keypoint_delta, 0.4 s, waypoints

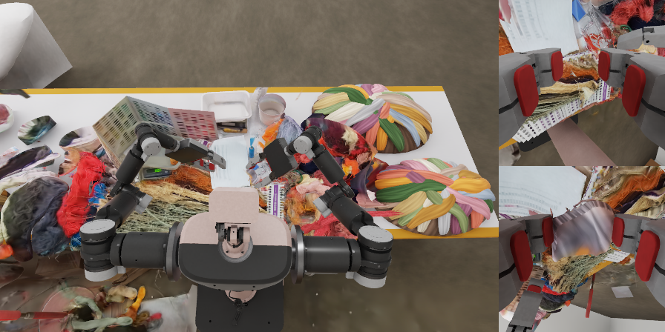R 35 1275 603, -52 85 -3, 40 21 -89, 77. L -129 1218 626, 57 82 8, 82 -56 -9, 51. Camera 1473, 1 89 46, 100 -1 0

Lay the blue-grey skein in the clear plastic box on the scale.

R504500495499496501478488501 L517500492507492496510497494
